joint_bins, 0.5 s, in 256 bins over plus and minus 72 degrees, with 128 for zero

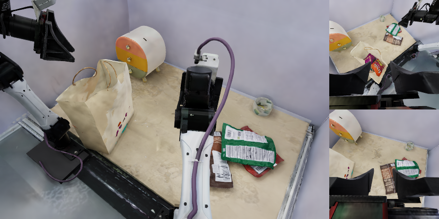R joints 29 57 69 -32 9 4, 293 -166 343, 88 32 -36, 34 -94 0, 61. L joints -79 61 122 -90 -35 -25, 115 186 466, 70 -58 -42, -59 -80 11, 60. Camera -184 -364 819, 56 39 -73, 58 -82 0

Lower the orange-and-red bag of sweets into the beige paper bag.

done
